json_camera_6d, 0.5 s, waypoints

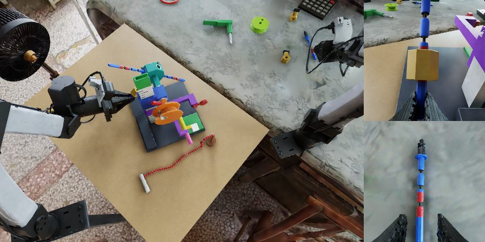R 492 -256 804, -7 -38 92, 99 -13 3, 30. L -162 -74 717, 92 -23 31, 34 86 -38, 8. Camera 709, -2 -37 -93
{"right": {"position": [0.492, -0.256, 0.804], "rotation": [-0.106, -0.918, -0.383, 0.992, -0.126, 0.027], "gripper": 0.030}, "left": {"position": [-0.162, -0.074, 0.717], "rotation": [0.178, -0.455, -0.872, 0.345, 0.859, -0.378], "gripper": 0.008}}

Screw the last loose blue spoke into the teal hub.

{"right": {"position": [0.492, -0.258, 0.802], "rotation": [-0.107, -0.916, -0.387, 0.991, -0.128, 0.028], "gripper": 0.030}, "left": {"position": [-0.161, -0.076, 0.712], "rotation": [0.169, -0.434, -0.885, 0.328, 0.871, -0.365], "gripper": 0.005}}
